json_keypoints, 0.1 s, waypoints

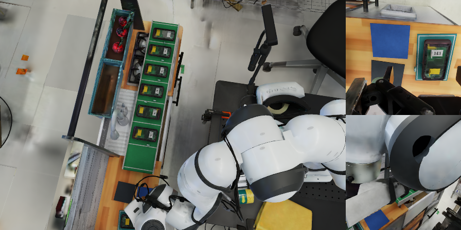R 548 341 122, 18 0 -98, -13 99 -2, 89. Camera 455 201 1291, 5 -24 -97, -98 -19 0
{"arm": {"points": [527.0, 340.4, 240.3, 555.4, 287.0, 123.3, 541.2, 394.7, 121.1]}}

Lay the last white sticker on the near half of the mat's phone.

{"arm": {"points": [523.1, 334.9, 242.4, 550.5, 283.3, 124.4, 536.4, 390.8, 124.0]}}
